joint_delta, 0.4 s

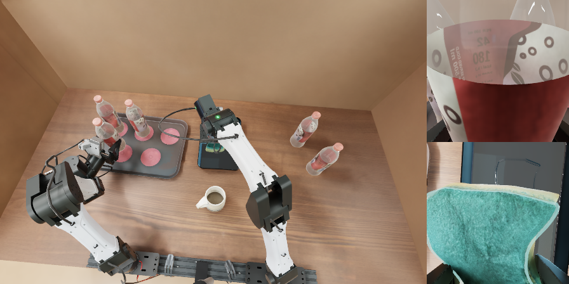R joints 32 127 123 -67 11 24, 446 -2 168, 37 3 -93, 11 -99 1, 54. L joints 38 120 39 74 51 9, 422 408 120, 97 -24 -6, -25 -97 -6, 62. Camera 26 -20 895, 48 2 -88, 8 -100 2

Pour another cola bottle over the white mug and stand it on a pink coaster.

R468573569518528560476 L504536489498509499487
